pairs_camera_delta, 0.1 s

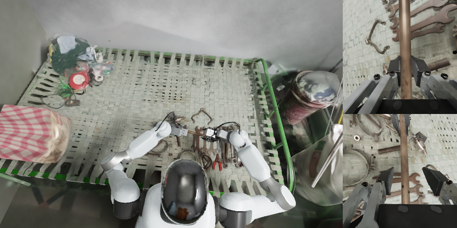R 217 137 1325, -56 0 83, 28 -94 19, 55. L 95 122 1390, 50 12 86, -24 97 1, 20. Camera 1403, 2 -53 -85

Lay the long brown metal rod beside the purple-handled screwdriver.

R: position x=-3 y=+0 z=+6 rotation rx=+0.2 ry=+0.0 rz=-1.4 grip=-1 | L: position x=+10 y=+0 z=-2 rotation rx=+0.3 ry=-0.1 rz=-0.3 grip=-20
